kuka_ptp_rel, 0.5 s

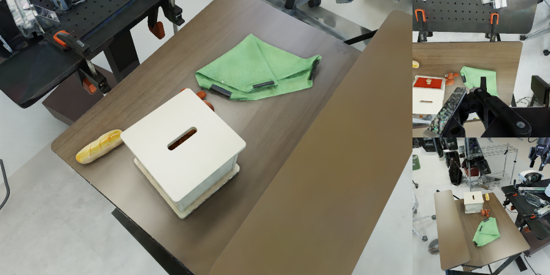R joints 8 -50 0 -159 10 119 -3, 327 81 428, 14 18 -97, -14 98 16, 66. Camera 820 -266 535, -30 34 -89, 74 67 1

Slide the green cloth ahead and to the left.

PTP_REL {A1 1.43, A2 15.23, A3 2.45, A4 2.02, A5 0.46, A6 12.13, A7 0.41}
GRIP(45.3)
